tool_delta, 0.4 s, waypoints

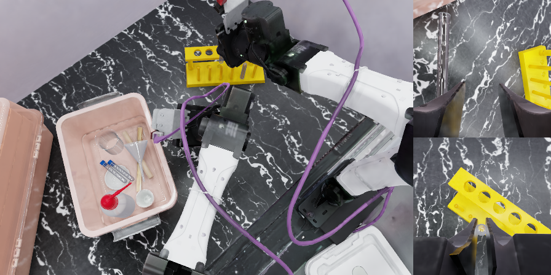R 39 607 426, -55 52 65, 77 1 64, 10. L -36 670 252, -62 66 43, 14 -44 89, 42. Camera 776, 0 95 30, 100 -1 0

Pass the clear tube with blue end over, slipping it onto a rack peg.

R493501507499500498490 L491473504505511509501
